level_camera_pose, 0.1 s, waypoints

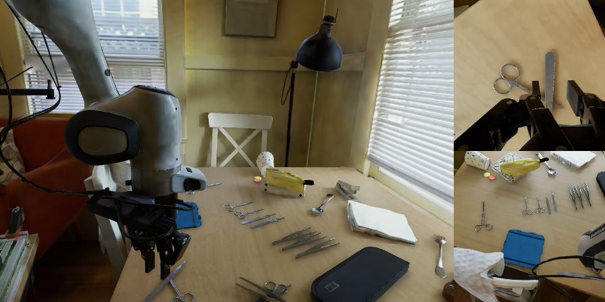R -124 375 471, -2 100 -2, -89 -1 46, 30. Camera 432, 1 27 96, 100 -3 0
R469594368498600498411499546030

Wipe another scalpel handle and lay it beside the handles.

R467597366500600500411500546031
